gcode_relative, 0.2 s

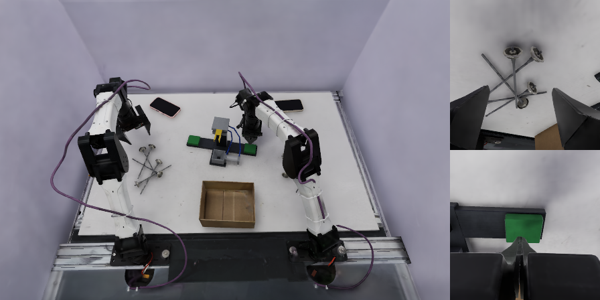R 431 -101 61, 21 -6 -98, -17 -99 2, 0. L 433 360 105, 12 1 -99, 51 -86 6, 80. Camera -158 15 926, 53 -1 -85, -2 -100 0

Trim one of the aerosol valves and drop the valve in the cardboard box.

T1 G91 G1 X0.3 Y0.4 Z0.5
T2 G91 G1 X2.6 Y1.9 Z-4.9 A0.3 B1.2 C0.1 S80.0
